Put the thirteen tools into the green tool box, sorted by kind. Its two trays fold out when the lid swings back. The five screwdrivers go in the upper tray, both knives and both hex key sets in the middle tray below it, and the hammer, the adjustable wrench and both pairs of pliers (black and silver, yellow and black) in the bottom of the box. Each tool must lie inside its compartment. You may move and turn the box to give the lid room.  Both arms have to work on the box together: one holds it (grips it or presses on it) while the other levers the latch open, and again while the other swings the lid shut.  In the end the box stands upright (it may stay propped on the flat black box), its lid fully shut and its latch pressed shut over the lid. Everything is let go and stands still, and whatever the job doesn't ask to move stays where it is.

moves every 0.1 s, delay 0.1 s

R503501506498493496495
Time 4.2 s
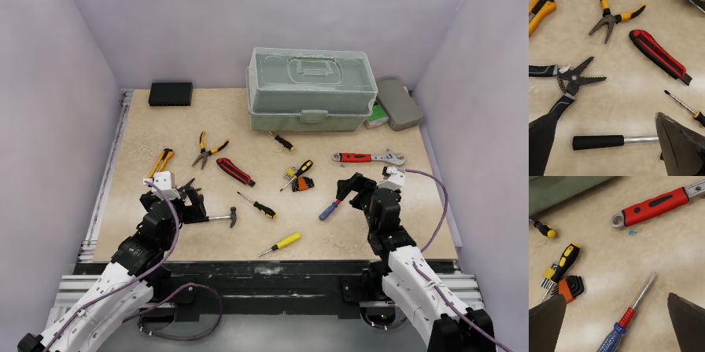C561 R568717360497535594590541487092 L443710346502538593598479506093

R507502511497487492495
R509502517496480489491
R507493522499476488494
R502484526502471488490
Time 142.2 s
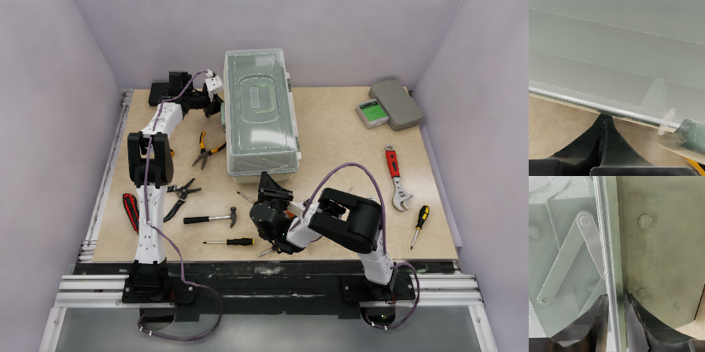C561 R503718368513511599494599490014 L468724442586534537535510407000

R526508501499503493490 L536509500
R525509501499504493490 L534508499499503499500
R524509501499504492490 L530508497499503499500
R522509501498504492490 L526508496499503499500
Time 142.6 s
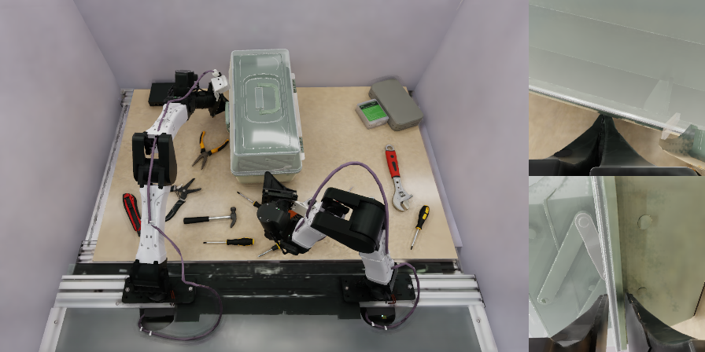C561 R505718368511511599493599490014 L472724443586535537536511407000

R520509501498505492490 L523508495498503499500
R520509500498505491490 L509504490498503499500
R520509500498506491490 L496500486498503499500
R520509501498506491490 L489491478498503501500
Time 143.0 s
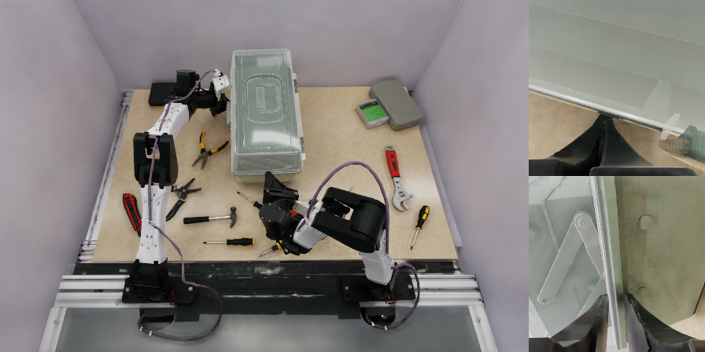C561 R506718368510511599493599490014 L473724443586535537536511407000

R518508501498506492490 L481481471497503502500
R518509500498506492490 L484473476499503502500
R517508501499506492490 L487460474500503504500
R517508501499506492490 L491458471500503506500
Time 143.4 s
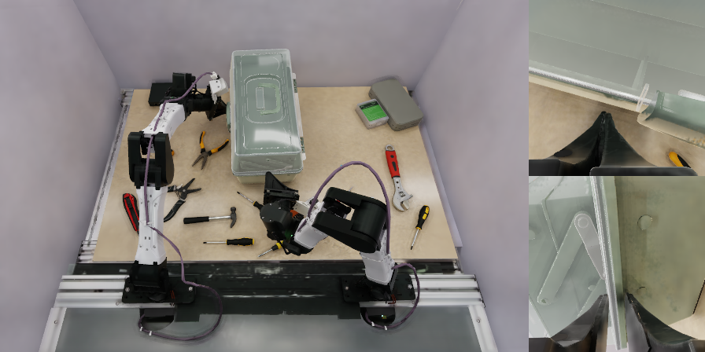C561 R506718368509511599494599489014 L469720438585538535534510407000

R517508501499506492490 L494468469497502506500
R517508501499506493490 L494468466495501508500
R516507501499506493490 L494471466494499509500
R515506502499506494490 L494475466493499510500
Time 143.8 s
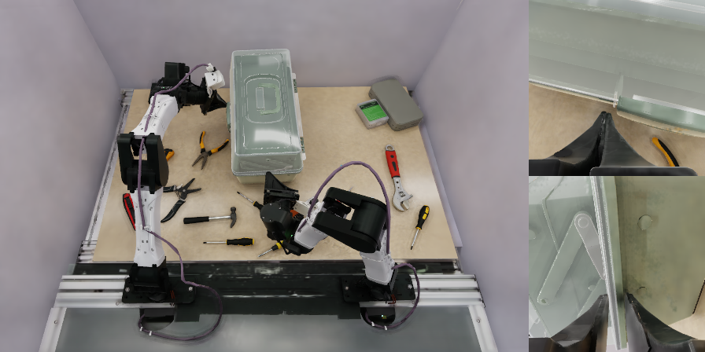C561 R506718368509511599494599489014 L467708431584542533532511406000

R515506502499506494490 L498477468494499510500
R515506502499506494490 L501479471495499509500
R515506502499506493490 L504481476496499508500
R515506502499506493490 L503481481498499507500
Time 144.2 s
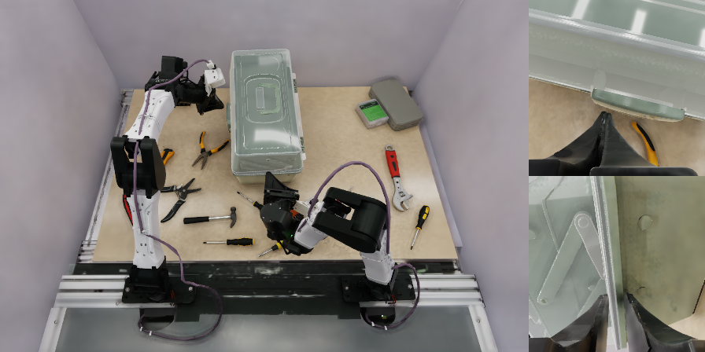C561 R506718368509511599494599489014 L467703424581549531531508405000

R515506501499506493490 L502482485499499506500
R515507501499506493490 L501482487500499505500
R516507501499506493490 L501482489501499505500
R515506502499506493490 L501481489501499504500
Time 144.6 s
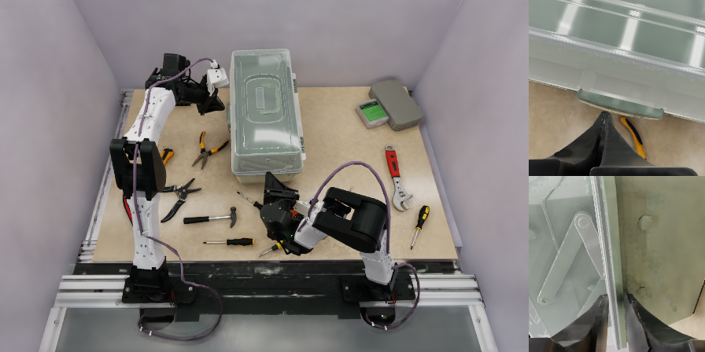C561 R506718368509511599494599489014 L468701421579553530531507405000

R515506502499506493490 L502480490501499504500
R515506502499506494490 L502480490502499504500
R515507501499506493490 L501482492502499503500
R515507501499506493490 L501485493502499503500
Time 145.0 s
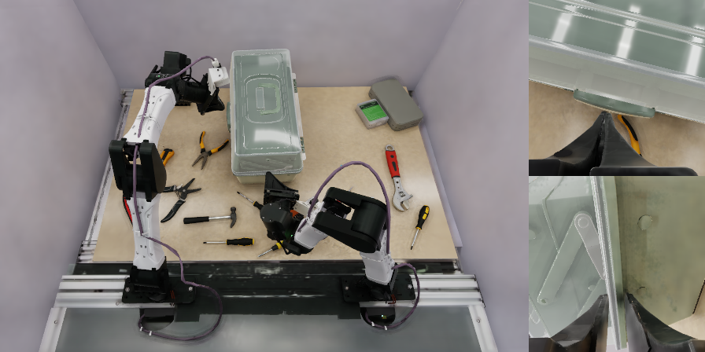C561 R506718368509511599494599489014 L468698419578555530532507405000

R515506501499506493490 L500488494
R515506501499506493490 L500490495
R515507502499506493490 L501490495
R515506502499506493490 L501490495
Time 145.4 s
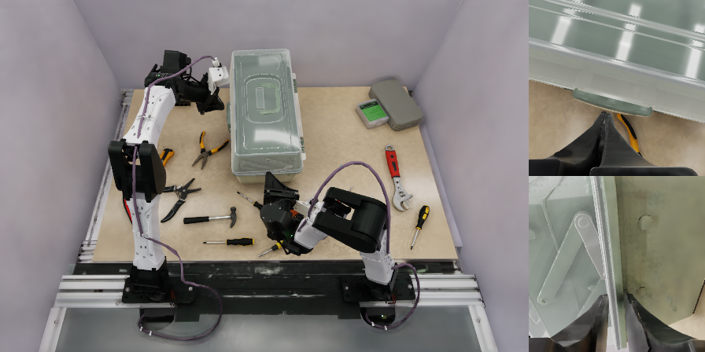C561 R506718368509511599494599489014 L468698419577556531532507406000

R515506501499506493490 L501490496
R516507501499506493490 L501493497
R515507501499506493490
R515506502499506493490 L499505500
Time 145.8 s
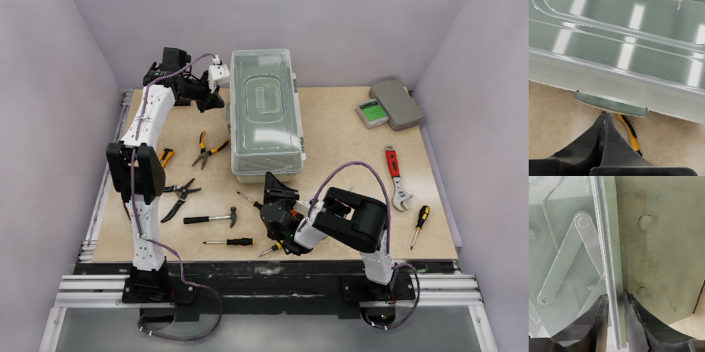C561 R506718368509511599494599489014 L468694418577556532532511406000

R515506502499506494490 L499506500
R515506502499506494490 L499506500
R515507501499506493490 L500506500
R515506501499506493490 L500506500
R515507501499506493490 L500505500
R515507501499506493490 L500505500
R515506502499506494490 L500505500
R515506501499506493490 L500505500
R512506501499506493490 L506510501498501502500
R509505501499506493490 L512516502497502504500
R506505500499506493490 L517520503496503505500
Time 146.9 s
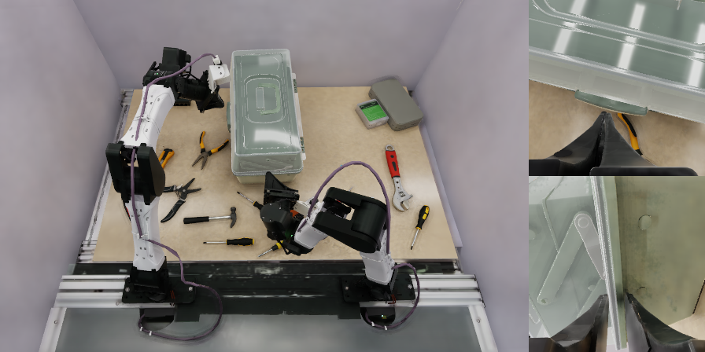C561 R506718368509511599494599489014 L469695417576557532532510406000

R504505499499506493490 L519523506496503506500
R504505499499506493490 L512521506497502504500
R504505499499505494490 L504518505498500503500
R504505499499504495490 L499514505
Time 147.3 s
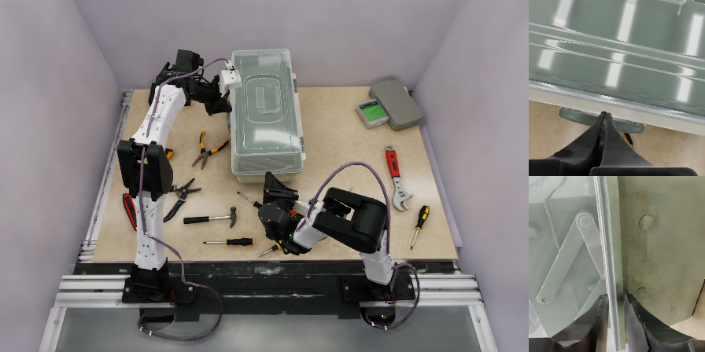C561 R506718368512511599496599489014 L474701418574561527528508404000

R504505500499503495490 L499516505
R504505500499503495490 L499519505
R504505500499503495490 L500521506
R504505499499503495490 L500517506
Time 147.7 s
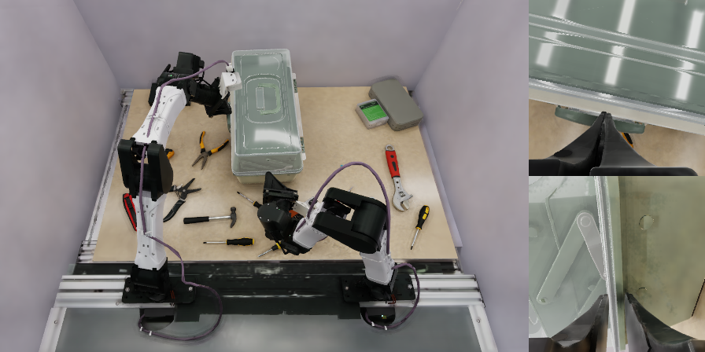C561 R506718368512511599496599489014 L473702418574562527528508404000

R504505499499503495490 L500516506
R504505499499503495490 L496516506
R504505500499503495490 L491516506
R504505500499503495490 L487516505
